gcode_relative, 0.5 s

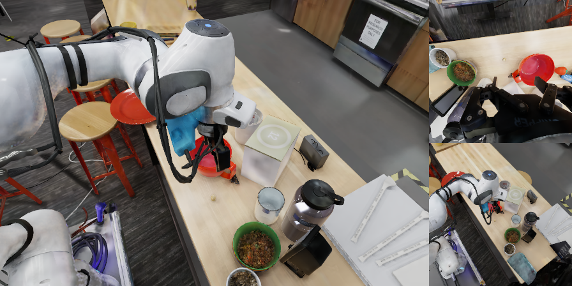R 427 71 191, 4 2 -100, 11 99 2, 88. Camera 250 -289 697, 29 60 -75, 90 -44 0

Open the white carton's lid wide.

G91 G1 X64.9 Y30.7 Z13.4 A-0.2 B2.0 C-23.4 S69.6
